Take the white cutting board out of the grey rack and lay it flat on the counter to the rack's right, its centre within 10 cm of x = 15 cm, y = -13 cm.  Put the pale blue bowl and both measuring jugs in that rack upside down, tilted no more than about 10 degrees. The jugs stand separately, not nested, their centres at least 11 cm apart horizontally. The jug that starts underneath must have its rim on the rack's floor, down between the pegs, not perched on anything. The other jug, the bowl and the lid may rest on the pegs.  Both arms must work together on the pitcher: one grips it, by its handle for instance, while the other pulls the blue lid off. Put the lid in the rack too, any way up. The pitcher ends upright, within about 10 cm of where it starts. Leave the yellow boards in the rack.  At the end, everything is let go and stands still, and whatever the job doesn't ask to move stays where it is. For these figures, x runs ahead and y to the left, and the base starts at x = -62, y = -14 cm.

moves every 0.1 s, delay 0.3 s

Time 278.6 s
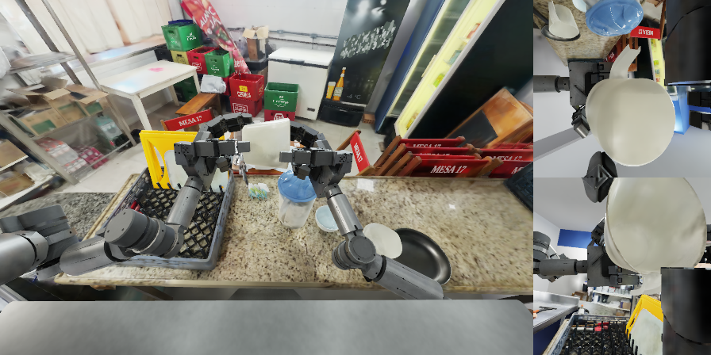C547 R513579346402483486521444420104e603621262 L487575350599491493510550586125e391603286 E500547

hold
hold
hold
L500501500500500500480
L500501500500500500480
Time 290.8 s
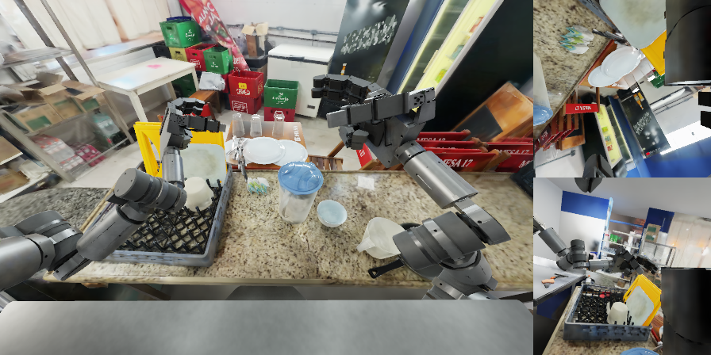C547 R533550338402514486503440420162e611611276 L455583383582539541444542571141e394603283 E500547

L518490460501516486500e479499495
L514492462500515486500e481499495
L510495465499514487500e482499495
L508497470498512490500e485498496
L505498476498509493500e488498497
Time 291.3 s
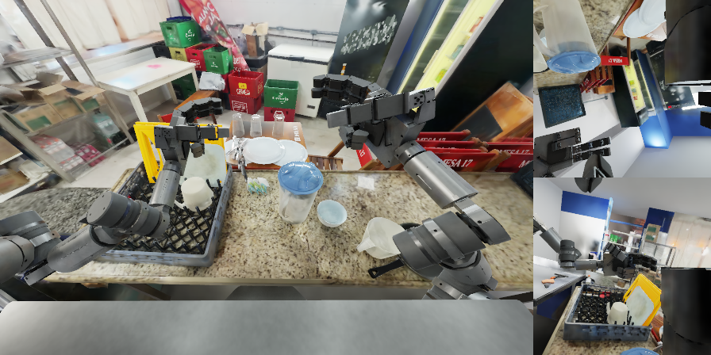C547 R533550338402514486503440420162e611611276 L468573362599506512487546588141e382603281 E500547

L503499483499506494500e492499498
L502501491499504497500e496500498
L501501497e498501499
hold
hold
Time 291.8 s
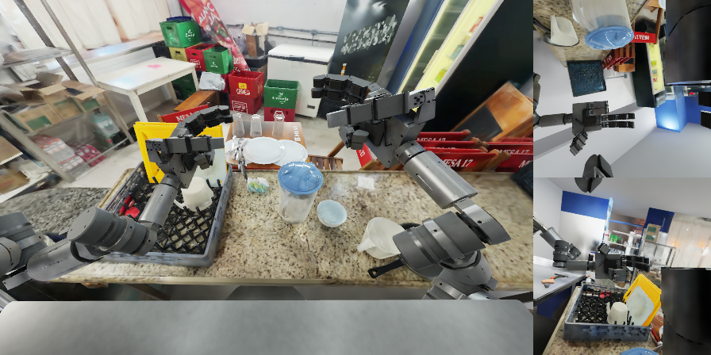C547 R533550338402514486503440420162e611611276 L471572349599489494510549587141e376602280 E500547

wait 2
R502502502501501499500e502501499
R510505507501504499500e508502497
R520509513502507499500e515502494
R528514518503510497500e523503490
R536519521504512495500e529502487
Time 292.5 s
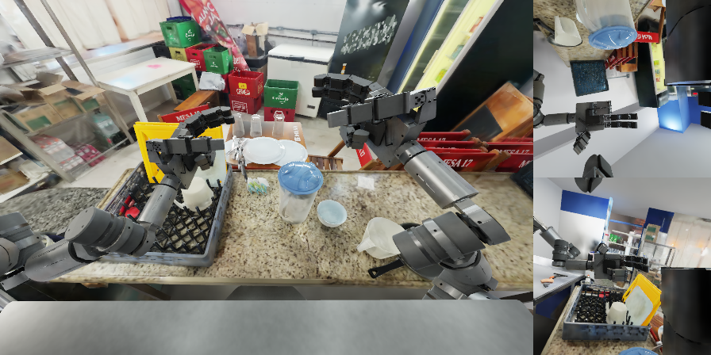C547 R534550339402514488502441419162e612611275 L472572348599490492512549586141e375602279 E500547

R541522521505513493500e535501483
R544525518506513490500e539498479
R545528513508512487500e543495475
R544532509508511485500e545491471
R540537504507508482500e544486469
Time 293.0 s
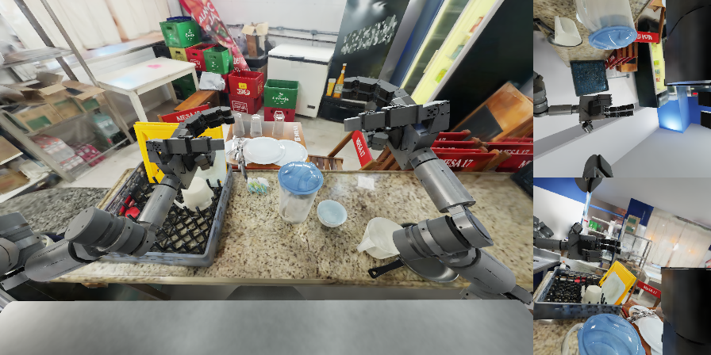C547 R550557348402520507483447417162e625612270 L472572348599490492512549586141e375602279 E500547

R536543498506505478500e544480467
R533549493504502476500e542474466
R531556488501499474500e538469466
R530563483498497473500e534464468
R532567478495495473500e529460470
